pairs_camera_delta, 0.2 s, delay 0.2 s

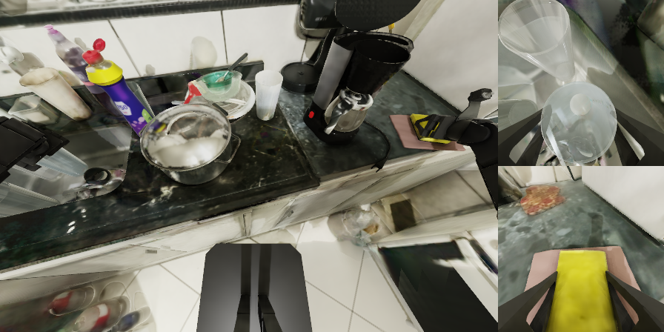R 616 -141 536, 14 -41 90, 99 15 -9, 72. L -703 -38 557, -53 24 81, 34 -81 47, 83. Base. Camera 579, 0 -51 -86

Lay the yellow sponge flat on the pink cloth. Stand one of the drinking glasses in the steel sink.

R: position x=+0 y=+0 z=+0 rotation rx=+0.0 ry=+0.0 rz=-0.1 grip=-7 | L: position x=-2 y=+6 z=+1 rotation rx=-0.5 ry=-0.2 rz=-0.3 grip=-13 | base forward=+0 left=+0 turn_left=+0.0
